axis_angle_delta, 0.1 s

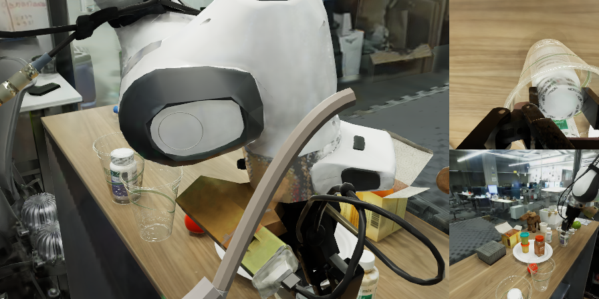R 506 -155 88, 22 1 -98, -2 100 0, 39. Camera 204 -490 472, 45 79 -42, 87 -50 0

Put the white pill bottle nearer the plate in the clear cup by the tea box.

position: -3.2 4.6 0.6; rotation: -0.03 -0.82 -0.57 1.7; gripper: 0.1
